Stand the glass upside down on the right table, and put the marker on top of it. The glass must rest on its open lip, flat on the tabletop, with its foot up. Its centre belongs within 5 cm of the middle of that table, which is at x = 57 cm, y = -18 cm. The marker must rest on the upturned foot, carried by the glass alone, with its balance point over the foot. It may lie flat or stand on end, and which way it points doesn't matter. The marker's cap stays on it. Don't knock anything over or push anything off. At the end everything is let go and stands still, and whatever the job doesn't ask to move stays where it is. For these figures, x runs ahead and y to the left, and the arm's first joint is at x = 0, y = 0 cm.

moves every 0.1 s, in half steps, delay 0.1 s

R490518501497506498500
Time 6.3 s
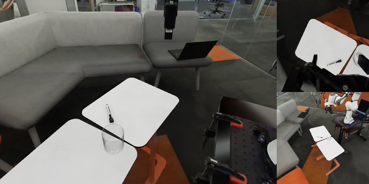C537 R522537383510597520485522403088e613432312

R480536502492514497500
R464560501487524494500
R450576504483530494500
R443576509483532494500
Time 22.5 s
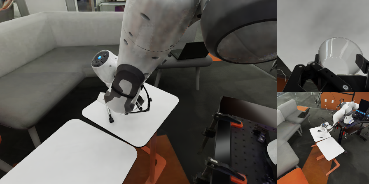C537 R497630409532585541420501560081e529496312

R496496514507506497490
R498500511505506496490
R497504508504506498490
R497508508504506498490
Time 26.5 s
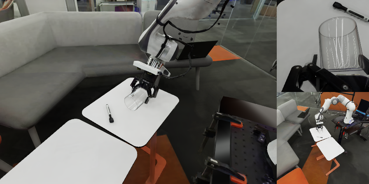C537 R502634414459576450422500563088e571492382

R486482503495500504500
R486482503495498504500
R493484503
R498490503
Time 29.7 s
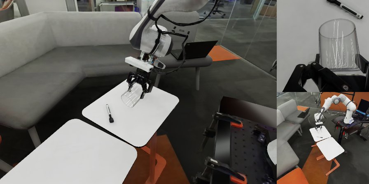C537 R498628418472590467422499563079e563483373

R528452482540500466490
R528456485540502466490
R528464485541502469490
R527468486541502469490
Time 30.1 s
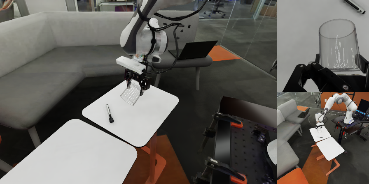C537 R498623418489599488422499562079e554475359

R526474485541500469490
R525476487542500467490
R524482489542500467490
R521488492542500467490
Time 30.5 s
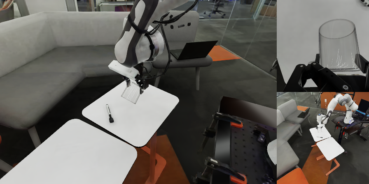C537 R498618417506599510422499562079e545473343

R521500497542500467490
R523510500542500467490
R524516503541500464490
R525518506542500463490
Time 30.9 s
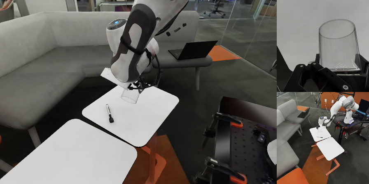C537 R498615415520593531421497562079e537477325

R522520509542500463490
R516522512543500461490
R514528516543500461490
R514534518543500461490
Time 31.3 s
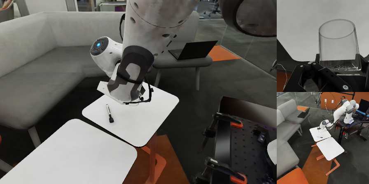C537 R499616413534580549421496561079e531489309

R515538521532500471490
R516540524520500479490
R520536524509502486490
R525530525502502489490
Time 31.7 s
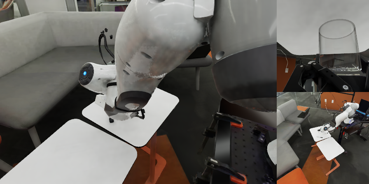C537 R498620412542567561420495560079e529503300

R524526522498504492490
R524528515497504493490
R523526512497504493490
R524524510495504492490
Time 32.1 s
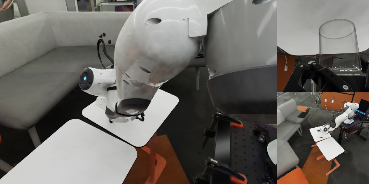C537 R497622414542565563420494559079e528506300

R524522508495504492490
R525520509495504492490
R526520507494504494490
R526518507494504494490
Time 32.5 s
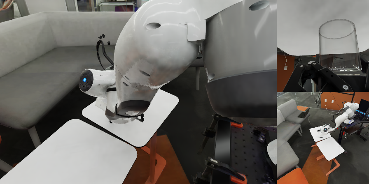C537 R498623414543564563420495559079e528507301

R522518507494504494490
R515514502496502495490
R506512499
R501510494
